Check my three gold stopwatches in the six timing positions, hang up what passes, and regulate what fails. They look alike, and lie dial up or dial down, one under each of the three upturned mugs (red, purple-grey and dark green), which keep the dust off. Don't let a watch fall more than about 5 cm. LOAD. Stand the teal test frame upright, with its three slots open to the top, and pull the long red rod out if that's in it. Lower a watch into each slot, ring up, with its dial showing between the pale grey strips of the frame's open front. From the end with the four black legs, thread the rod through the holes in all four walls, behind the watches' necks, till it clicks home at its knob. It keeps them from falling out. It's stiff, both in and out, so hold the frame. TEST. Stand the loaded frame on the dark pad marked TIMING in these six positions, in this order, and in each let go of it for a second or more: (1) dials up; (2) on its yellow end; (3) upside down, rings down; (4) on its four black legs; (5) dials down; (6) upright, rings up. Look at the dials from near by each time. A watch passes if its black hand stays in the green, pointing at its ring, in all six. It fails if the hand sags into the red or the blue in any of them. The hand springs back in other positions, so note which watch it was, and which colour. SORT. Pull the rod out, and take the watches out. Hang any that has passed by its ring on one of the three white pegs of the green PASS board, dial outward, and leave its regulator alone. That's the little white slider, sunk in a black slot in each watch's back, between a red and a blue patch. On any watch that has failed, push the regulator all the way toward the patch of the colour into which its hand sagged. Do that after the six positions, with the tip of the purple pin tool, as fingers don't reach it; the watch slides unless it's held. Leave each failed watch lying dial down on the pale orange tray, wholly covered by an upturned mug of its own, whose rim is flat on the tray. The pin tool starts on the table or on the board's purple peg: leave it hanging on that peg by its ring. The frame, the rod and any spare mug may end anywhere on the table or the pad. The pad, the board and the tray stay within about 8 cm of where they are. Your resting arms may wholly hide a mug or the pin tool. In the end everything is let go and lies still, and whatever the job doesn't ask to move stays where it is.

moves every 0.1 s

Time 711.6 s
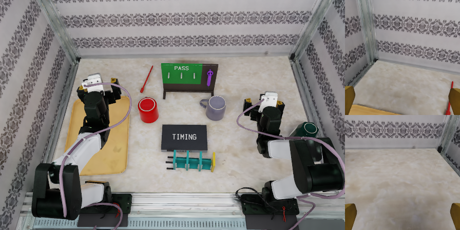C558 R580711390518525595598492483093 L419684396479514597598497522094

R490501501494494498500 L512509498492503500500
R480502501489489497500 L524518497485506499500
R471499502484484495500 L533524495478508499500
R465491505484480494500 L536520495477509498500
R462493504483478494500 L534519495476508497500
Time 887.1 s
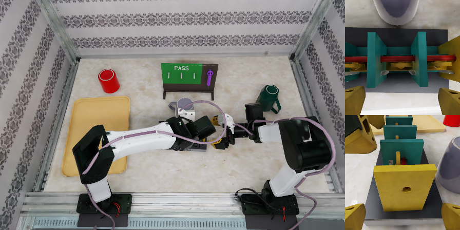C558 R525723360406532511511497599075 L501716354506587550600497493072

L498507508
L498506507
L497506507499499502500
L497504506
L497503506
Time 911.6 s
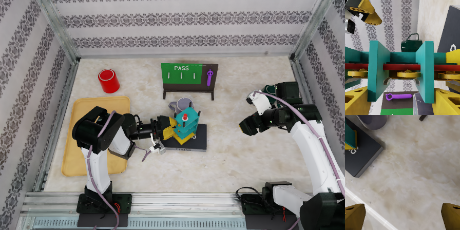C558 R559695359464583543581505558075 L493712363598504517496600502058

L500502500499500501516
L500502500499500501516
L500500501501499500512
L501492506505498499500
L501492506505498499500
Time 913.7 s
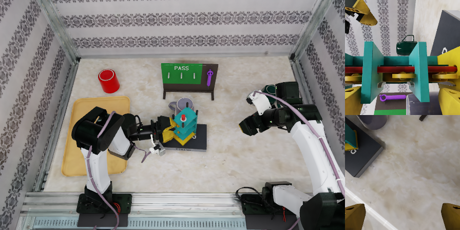C558 R559695359464583543581505558075 L493715362598507517493600498073

L500497500
L500497500
L500498500
L500498499
L500498499
L500498500
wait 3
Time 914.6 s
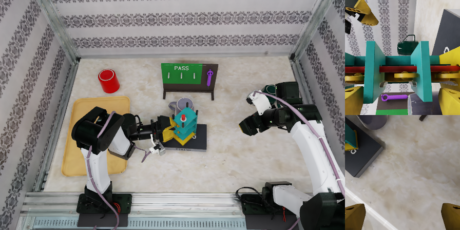C558 R559695359464583543581505558075 L493714362598506517494600499073

hold
hold
hold
R496499505501504508500 L496500499500499500500
R493497511501509515500 L491500498500498500500
R487499516501512521500 L487500497500496500500
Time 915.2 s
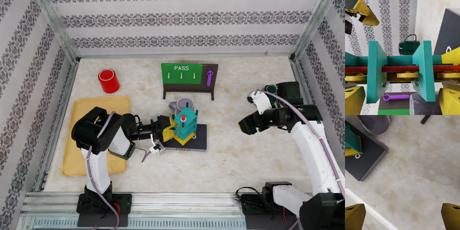C558 R558694359460580545583511555075 L492713362598505517494600501073

R484501520501513524500 L483501495499495501500
R479504522501513526500 L476503494498493502500
R477504524501513528500 L472503494498492502500
R475504523500512529500 L470506495493491503500
R474503522500511529500 L471508495488492504500
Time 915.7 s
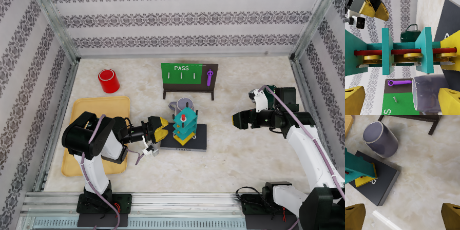C558 R551698364445567550583538540075 L483711362596506527494600501073

R471503519499509529500 L478511497481494504500
R469504516498507530500 L484517497474497504500
R468504512497505530500 L490525496467500504500
R469504510496504530500 L492527496463501504500
R468504505494502529500 L493525499462501503500
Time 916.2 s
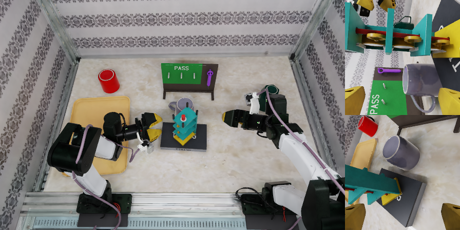C558 R542703366431552551570565530075 L478711364594514531491598485073

R469503502494501529500 L494524499461500503500
R470502497493499528500 L494525498460500503500
R471501494493498527500 L495524496459500502500
R473499492493497526500 L495522495459499502500
R474498490493496524500 L495520493459499501500
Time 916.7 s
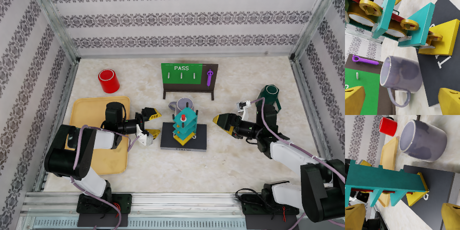C558 R531709363416533544544589515075 L477715369592529527487586451073

R476497489494496522500 L495519491460499501500
R477496488494495521500 L495518491459498501500
R480497488495495519500 L496517489459498501500
R481497488495494518500 L496518488458498501500
R482497489496494517500 L496520487457497501500
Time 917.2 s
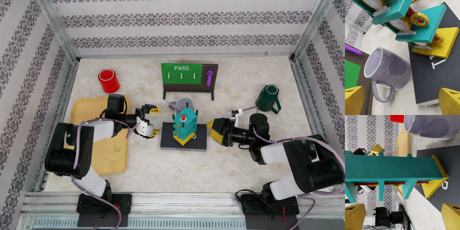C558 R523713358408521534523597502075 L476716371590539519486567427073

R482497489497494516500 L495520487456497501500
R478496491499492514500 L496517486456496501500
R475493493500491512500 L496514486456496501500
R478489496503493509500 L496512484457495501500
R483486501506495507500 L496511484456495502500
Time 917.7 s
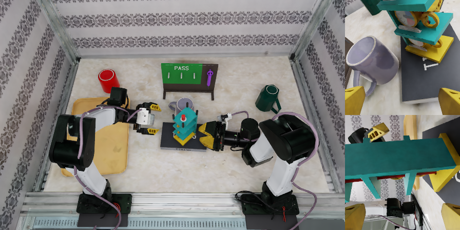C558 R515716356403512523511599494075 L475718373588547508488538408073

R491488502506498505500 L496510483456495502500
R496493501504499503500 L497509484456495502500
R498497500503500502500 L497507483456494503500
R498497500503500502500 L497506482456494503500
R498498500503500502500 L498503482456493503500
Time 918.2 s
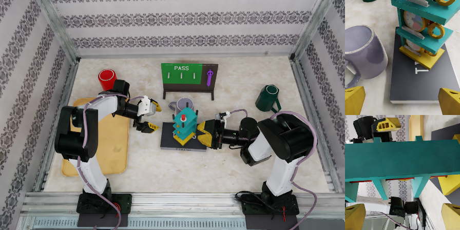C558 R513714356403509522508600497075 L476717373586551496492505400073

R498498500503500502500 L498502482456493504500
R498498500503500501500 L499501482456493504500
R499497500 L501501483456493505500
R499498501 L502502484456494505500
R500499501 L503502485458494505500
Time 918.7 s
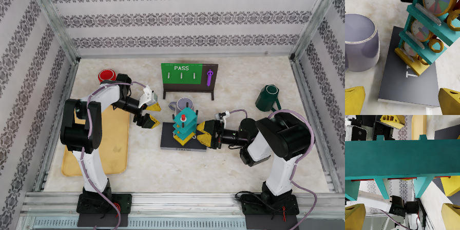C558 R513714356403507522507600499075 L476714375584551485500473404073

L503503485462495504500
L504503484465496504500
L505502485466496503500
L506502487466496503500
L505502486470496503500
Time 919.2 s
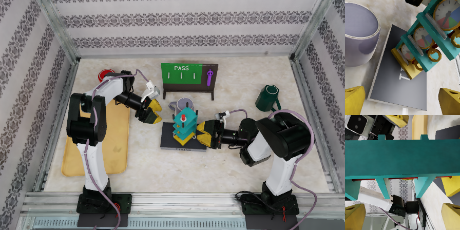C558 R513713356403507522507600499075 L477713376583551477505452412073

L503503485474497502500
L502503484478498501500
L501504485481498500500
L501505486482498500500
L502505486483498500500
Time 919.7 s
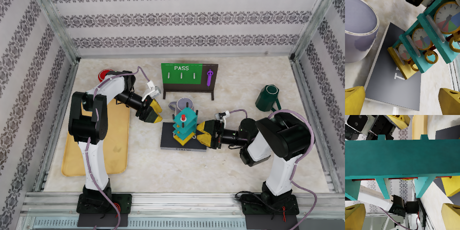C558 R513713356403507522507600499075 L477714375583550474507445417073

L502503487485499500500
L502500490489499499500
L501496492492499498500
L501496496496499498500
L501497498
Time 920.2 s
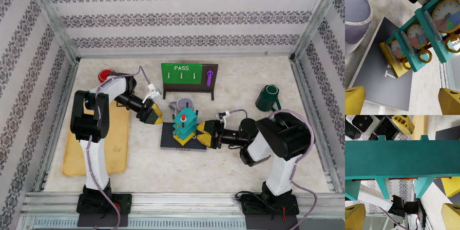C558 R513713356403507522507600500075 L478714372583546469508436424073

hold
hold
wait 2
R498501500499499500500
R496501501499497501500
R493501502499496501500
